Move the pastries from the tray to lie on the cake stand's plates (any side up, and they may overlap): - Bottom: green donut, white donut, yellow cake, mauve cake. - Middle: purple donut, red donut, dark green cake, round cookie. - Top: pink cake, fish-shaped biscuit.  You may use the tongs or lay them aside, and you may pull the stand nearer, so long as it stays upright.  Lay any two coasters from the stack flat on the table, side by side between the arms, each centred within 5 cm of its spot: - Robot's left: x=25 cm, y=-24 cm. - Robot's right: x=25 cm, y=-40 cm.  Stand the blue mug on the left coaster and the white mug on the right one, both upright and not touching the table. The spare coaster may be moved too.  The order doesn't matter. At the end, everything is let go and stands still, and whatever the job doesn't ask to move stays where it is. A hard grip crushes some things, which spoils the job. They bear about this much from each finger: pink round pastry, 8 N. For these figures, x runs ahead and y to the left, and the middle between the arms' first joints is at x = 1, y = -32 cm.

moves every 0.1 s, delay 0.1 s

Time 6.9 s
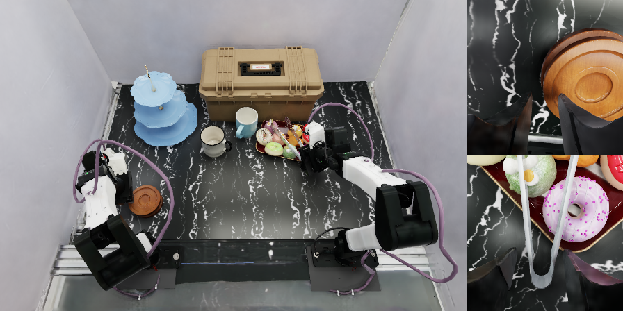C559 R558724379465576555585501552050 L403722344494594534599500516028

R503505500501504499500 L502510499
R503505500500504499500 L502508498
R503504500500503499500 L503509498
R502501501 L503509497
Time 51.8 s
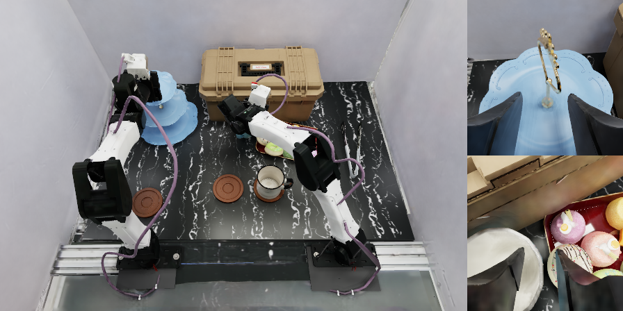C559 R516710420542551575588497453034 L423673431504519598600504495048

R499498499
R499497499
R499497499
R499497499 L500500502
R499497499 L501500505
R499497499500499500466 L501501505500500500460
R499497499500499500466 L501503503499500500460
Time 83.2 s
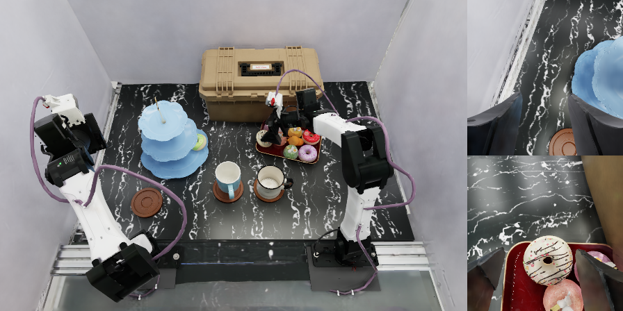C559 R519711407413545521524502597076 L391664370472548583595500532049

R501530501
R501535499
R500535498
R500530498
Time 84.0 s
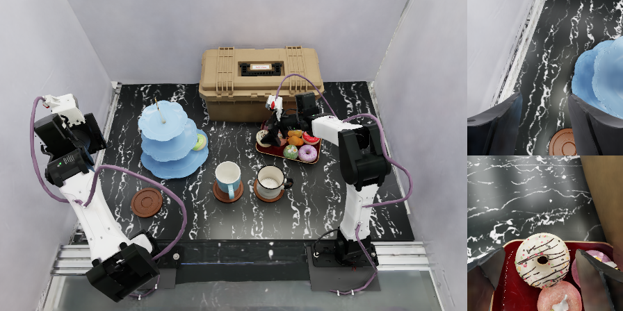C559 R519717408413544522524500597076 L391664370472548583595500532049

R501527497
R501524497
R501521497
R501520497
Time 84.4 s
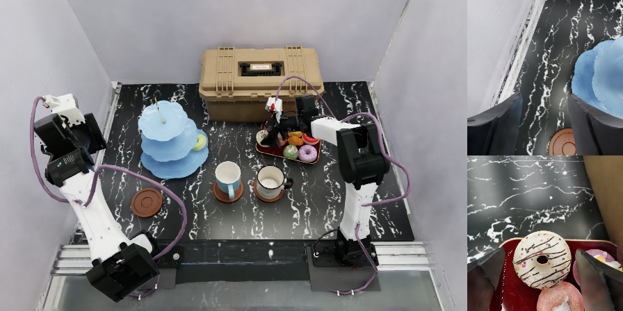C559 R519719408413544522524501597076 L391664370472548583595500532049

R501520497
R501520497
R501519497
R500512498
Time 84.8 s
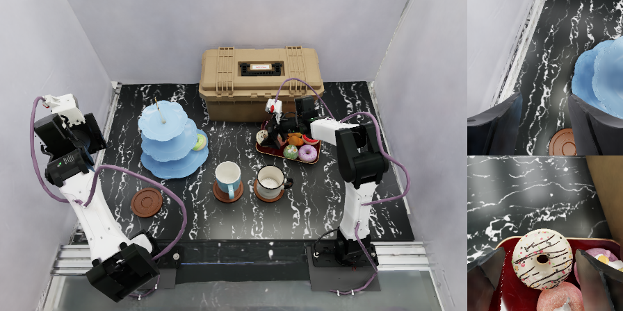C559 R519722408413545521524502597076 L391664370472548583595500532049

R500504500
R499498501
R500497501
R500498500
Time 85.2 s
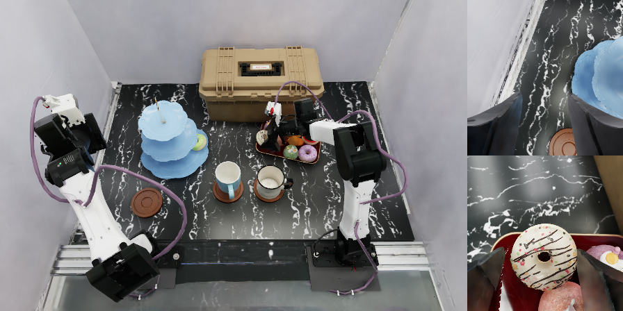C559 R520724408413545520524503597076 L391664370472548583595500532049

hold
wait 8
R500498500500501500494
R500498500500501500494
R500498500500501500488
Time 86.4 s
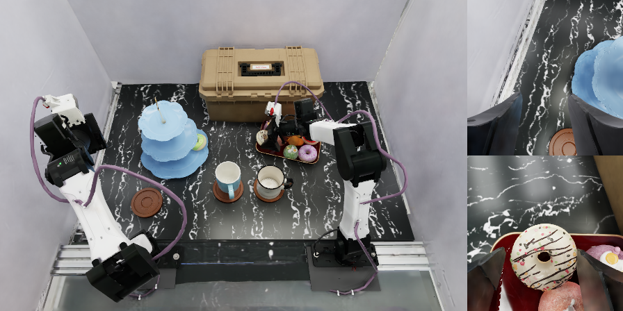C559 R520724407413545520524503597073 L391664370472548583595500532049

R500497501501501500488
R499497502501501500488
R499497502501501500488
R500496502501501500488
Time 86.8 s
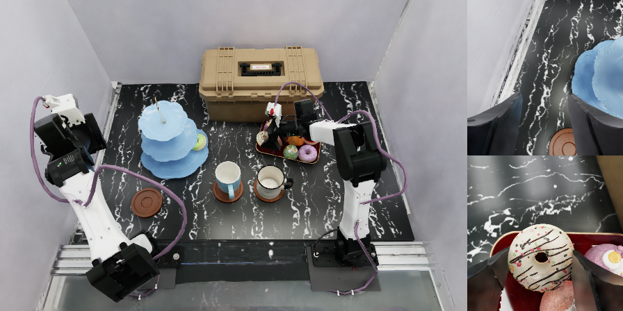C559 R520725407413545520524503597062 L391664370472548583595500532049

R500496502501500500494
R500497501501500500494
R499485502503500501494
R499474504505500501504
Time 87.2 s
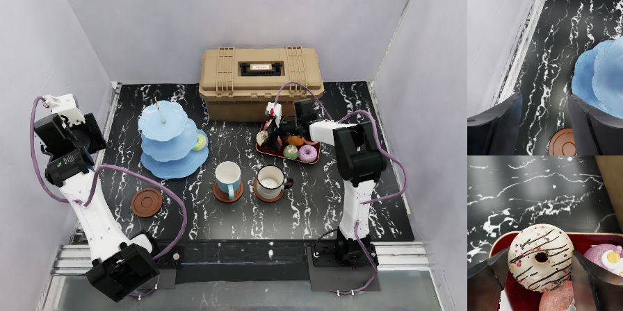C559 R520725407413545521524502597062 L391664370472548583595500532049

R499465503505500501500
R499462502503500501500
R499473501
R499486502
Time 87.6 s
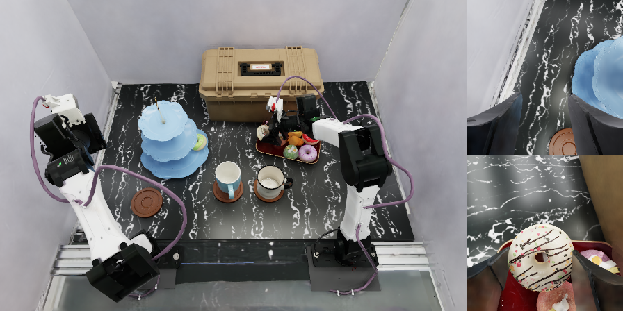C559 R519715408413543524525497597062 L391664370472548583595500532049

R500497500497500500500
R500502499496500500500
R500501500497500500500
hold
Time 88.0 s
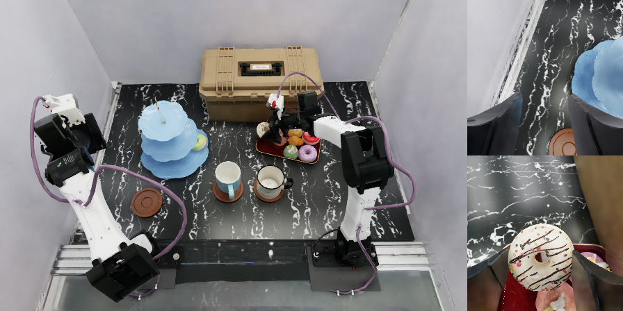C559 R519713408413543524525496597062 L391664370472548583595500532049

hold
hold
R500502501
R500504500
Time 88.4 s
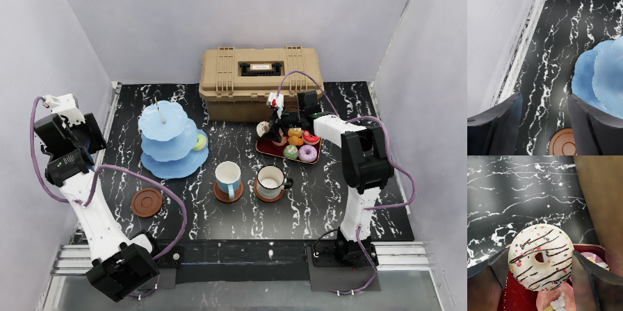C559 R519712409413543524525497597062 L391664370472548583595500532049

R500504500
R500504500
R493495490499502501500
R486486480499504501500
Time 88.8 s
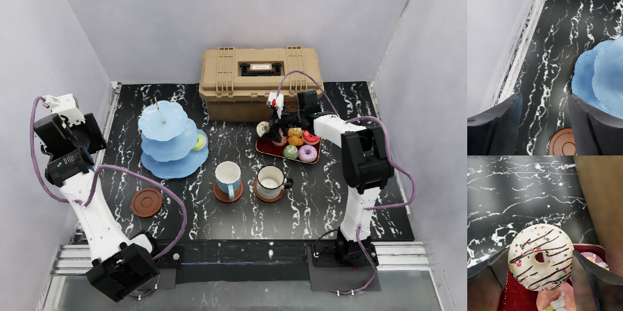C559 R519712409413543523525498597062 L391664370472548583595500532049

R475473466500507502500
R467457455503510503500
R461442453507511505500
R462438456508514506500
